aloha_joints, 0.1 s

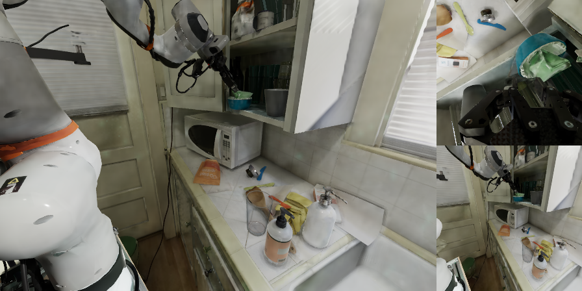R joints -20 -12 36 -117 -24 140 80, 630 148 467, 62 -18 -76, 63 69 35, 36. Camera 16 -365 511, 66 66 -37, 71 -71 0
[-0.345, -0.206, 0.627, -2.034, -0.414, 2.451, 1.404, 0.41]

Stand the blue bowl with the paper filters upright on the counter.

[-0.358, -0.188, 0.643, -2.003, -0.446, 2.422, 1.436, 0.40]
